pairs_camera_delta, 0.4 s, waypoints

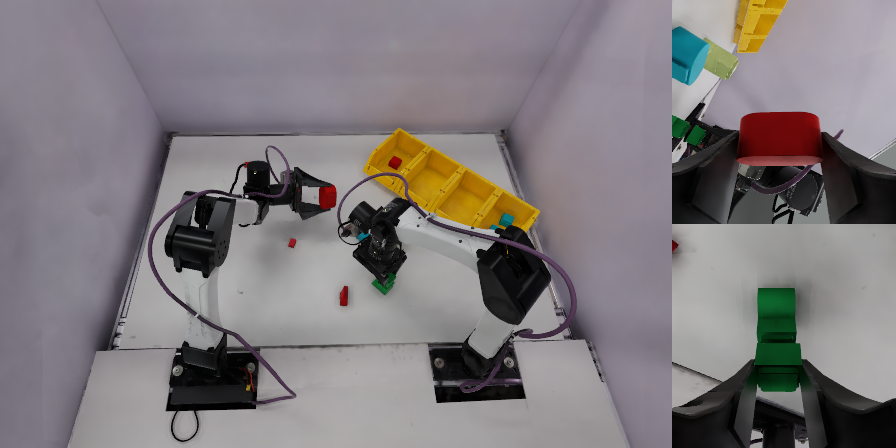R 126 130 930, -5 48 87, 69 -62 38, 31. L -28 -73 979, 95 -9 29, 4 -91 -42, 63. Camera 931, 1 -51 -86

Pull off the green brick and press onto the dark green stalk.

R: position x=+0 y=+3 z=+0 rotation rx=-1.1 ry=+0.1 rz=-0.3 grip=-31 | L: position x=+0 y=+0 z=+0 grip=-41
